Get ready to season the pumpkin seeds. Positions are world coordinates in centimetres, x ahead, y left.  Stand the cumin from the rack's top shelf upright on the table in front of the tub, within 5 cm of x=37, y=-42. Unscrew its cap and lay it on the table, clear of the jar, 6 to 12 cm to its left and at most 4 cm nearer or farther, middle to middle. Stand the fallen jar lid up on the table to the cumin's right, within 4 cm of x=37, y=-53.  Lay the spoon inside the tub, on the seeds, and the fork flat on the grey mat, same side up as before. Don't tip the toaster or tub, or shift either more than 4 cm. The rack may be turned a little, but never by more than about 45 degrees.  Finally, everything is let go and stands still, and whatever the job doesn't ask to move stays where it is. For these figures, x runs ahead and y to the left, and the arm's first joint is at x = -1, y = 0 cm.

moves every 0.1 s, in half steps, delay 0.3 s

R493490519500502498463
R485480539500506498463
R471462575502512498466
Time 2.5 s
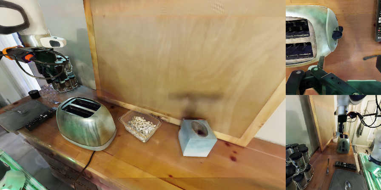C535 R402578369502600497409502542088e348496264

R455448606502516498475
R439436632500520500485
R429430648498522502495
R422434655497526505500
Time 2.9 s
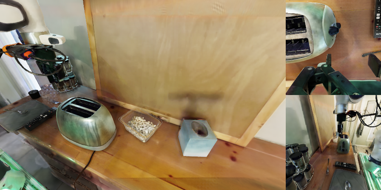C535 R400575374503600498411504545062e348496267

R418438658495528507500
R416452658495528509500
R414462658495528509500
R412478656496530511500
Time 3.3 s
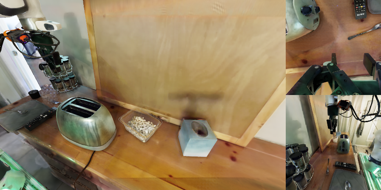C535 R392567391505600501415504552051e351492276

R410488657494530511500
R415496650495530509500
R422500645495528507500
R443502622496522503500
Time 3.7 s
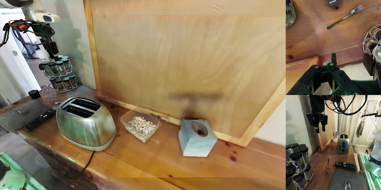C535 R377561416503600502423501564051e358491296

R458500599496518501500
R481496561496514499500
R495492533493510497500
R504490512495506497500
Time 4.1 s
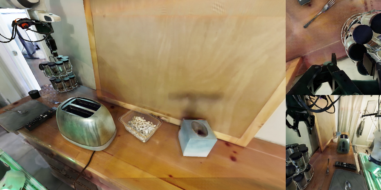C535 R365562436499600502431498573051e363493314

R505490503495504497500
R502490498
R501492496
R501494496
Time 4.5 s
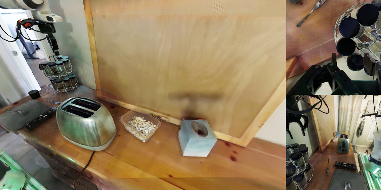C535 R364562442499600501434498575051e365496321

R500496498
hold
hold
hold
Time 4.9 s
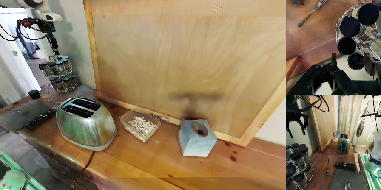C535 R364561442500600500435500576051e365496321

hold
hold
hold
hold
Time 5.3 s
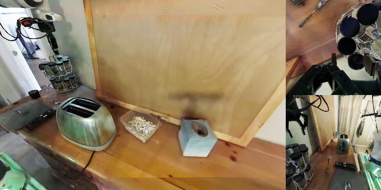C535 R364561442500600500435500576051e365496322

R497512496498506500500
R493524493498514500500
R493538493498514500500
R493550493498510500500
R497556494
R498558498
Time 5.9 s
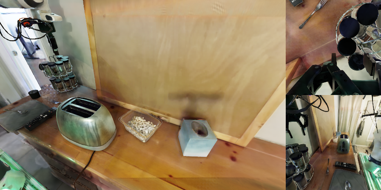C535 R364562441500600499438501578051e365496323

R500554500
R500550502
R502542502506500499500
R503536504506500499500
